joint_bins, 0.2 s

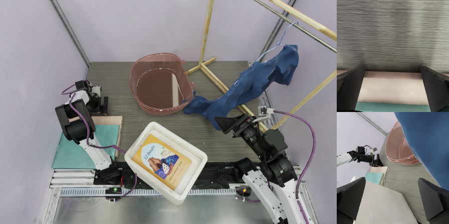R joints 23 14 40 -29 -6 46, 163 -186 303, 87 49 -5, 30 -62 -72, 89. L joints 22 111 74 -36 6 21, 359 445 17, 30 1 -95, 0 -100 -1, 88. Camera -171 22 956, 49 1 -87, -1 -100 -2

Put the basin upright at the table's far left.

128 128 128 128 128 128 255 130 120 119 129 128 129 254
